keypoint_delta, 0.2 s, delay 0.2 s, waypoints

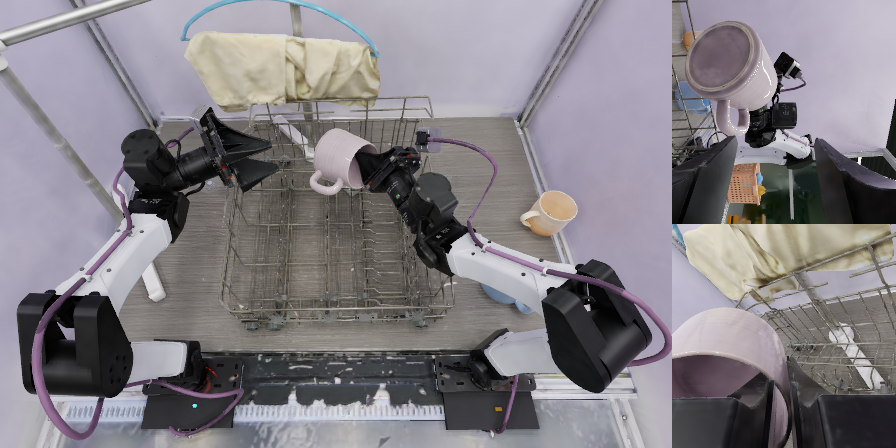R 48 579 490, -42 -10 90, 73 56 40, 10. L -131 512 433, 90 -5 44, -2 -100 -6, 66. Camera 856, -1 87 50, 100 1 0

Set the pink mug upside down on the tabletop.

R479481497513457493496448489 L503496497503503493505494492
